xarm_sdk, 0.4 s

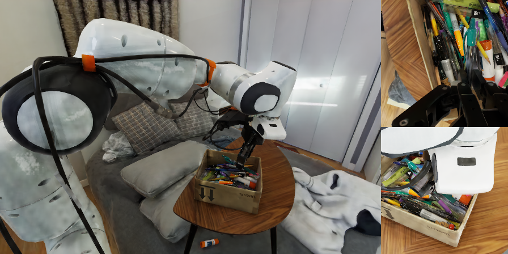R 472 -168 161, -4 23 -97, 100 4 -3, 8. Camera -57 -338 581, 72 52 -45, 57 -82 -2
arm.set_servo_cartesian([471.7, -167.9, 160.7, -178.1, -13.2, 92.1])
arm.set_gripper_position(87)

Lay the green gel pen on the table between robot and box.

arm.set_servo_cartesian([442.6, -167.5, 161.4, -180.1, -11.8, 94.1])
arm.set_gripper_position(0)
